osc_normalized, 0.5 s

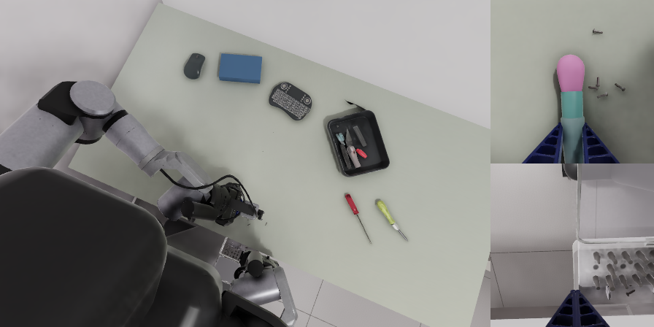R 58 -238 -41, 0 0 -100, 0 100 0, 2. L 179 -128 17, 5 -49 -87, -100 -9 -1, 18. Camera 185 -142 885, 15 7 -99, 39 -92 0

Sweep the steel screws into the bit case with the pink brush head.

[0.000, 0.000, 0.000, 0.000, 0.000, 0.000, 1.00, -0.214, -0.016, 0.000, 0.006, 0.010, -0.125, 1.00]
